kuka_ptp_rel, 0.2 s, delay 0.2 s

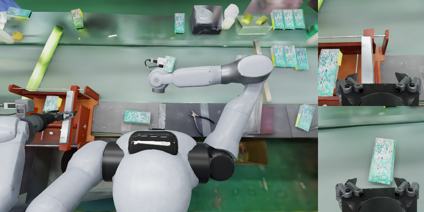R joints -139 -67 101 113 156 10 74, 483 -24 85, 52 -7 -85, -10 -100 2, 89. L joints 30 81 30 -135 -109 25 32, 208 438 225, 42 -1 -91, -2 -100 1, 89. Camera 59 -9 934, 25 0 -97, 1 -100 0

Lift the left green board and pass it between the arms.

R: PTP_REL {A1 -0.14, A2 -0.03, A3 0.13, A4 -0.74, A5 0.26, A6 0.74, A7 0.22}
R: GRIP(89.8)
L: PTP_REL {A1 -0.08, A2 0.31, A3 -0.16, A4 0.15, A5 0.01, A6 0.19, A7 0.45}
L: GRIP(89.8)
